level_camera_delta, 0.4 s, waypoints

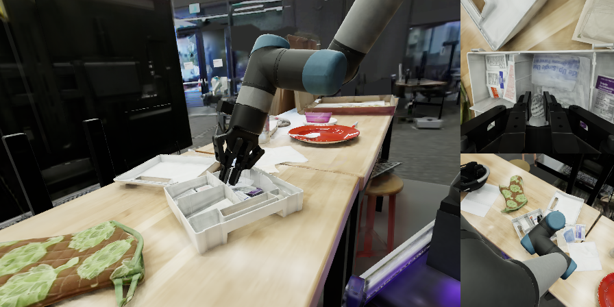R -21 213 486, -39 90 -19, 79 43 42, 18. Camera 266, -3 31 95, 100 9 0

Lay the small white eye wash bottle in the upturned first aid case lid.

R494515497500500500499
